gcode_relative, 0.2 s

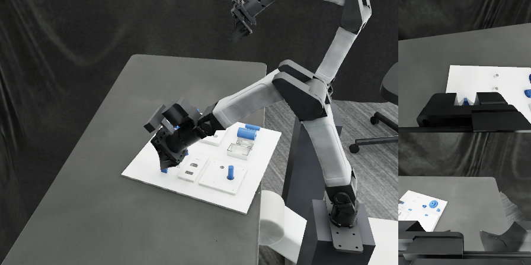R 317 -360 228, 74 4 -67, 2 -100 -4, 74. L 491 130 31, 69 -17 -70, -23 -97 1, 7. Camera 287 999 829, 9 -79 -61, -99 -12 0

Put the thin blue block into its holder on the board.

T2 G91 G1 X2.5 Y-0.9 Z14.3 A-0.4 B-1.1 C-0.2 S0.0
